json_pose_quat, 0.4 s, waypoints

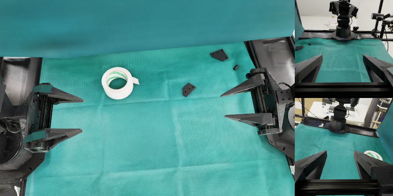R 1 -168 281, 0 100 -8, 98 1 19, 45. L 1 182 296, 0 -100 -4, -100 0 2, 68. Camera -195 28 780, 42 -1 -91, -8 -100 -2
{"right": {"position": [0.001, -0.168, 0.281], "rotation": [0.430, -0.469, -0.568, -0.522], "gripper": 0.045}, "left": {"position": [0.001, 0.182, 0.296], "rotation": [0.495, 0.515, -0.504, 0.486], "gripper": 0.068}}

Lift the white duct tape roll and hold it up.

{"right": {"position": [0.069, -0.062, 0.217], "rotation": [0.262, -0.584, -0.650, -0.411], "gripper": 0.044}}
